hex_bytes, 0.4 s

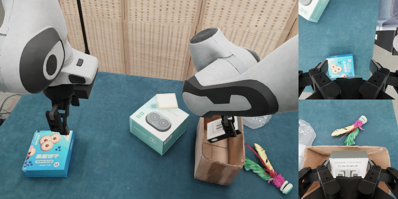R 276 598 466, 43 90 -9, -20 -1 -98, 66. L -186 487 393, 0 100 3, -9 3 -100, 85. Camera 803, 2 73 69, 100 -3 0

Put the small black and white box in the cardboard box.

6F5802A26800800800B0D800800800800800800005
